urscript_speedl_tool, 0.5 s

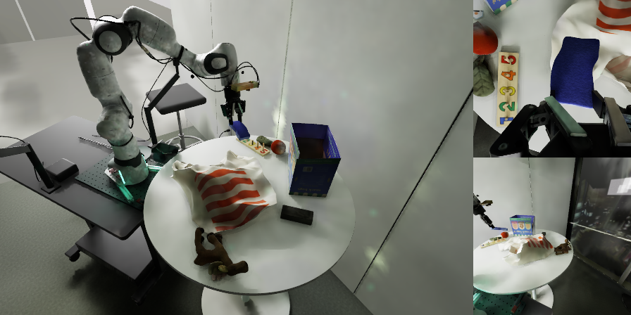R -6 647 1108, 10 94 -34, -72 -16 -67, 54. Camera 857, 0 62 79, 100 0 0

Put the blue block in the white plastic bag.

speedl(in_tool([-0.040, 0.114, -0.007, -0.03, -0.11, -0.04]), a=5)
rq_move(211)
